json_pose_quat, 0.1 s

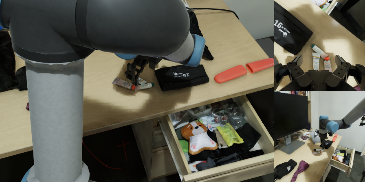R 475 -203 62, -2 -1 -100, -57 82 0, 85. Camera -194 32 851, 60 -19 -78, -30 -95 0
{"arm": {"position": [0.475, -0.203, 0.062], "rotation": [0.014, 0.301, -0.953, 0.003], "gripper": 0.085}}

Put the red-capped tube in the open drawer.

{"arm": {"position": [0.506, -0.140, 0.067], "rotation": [0.002, 0.372, -0.928, 0.000]}}
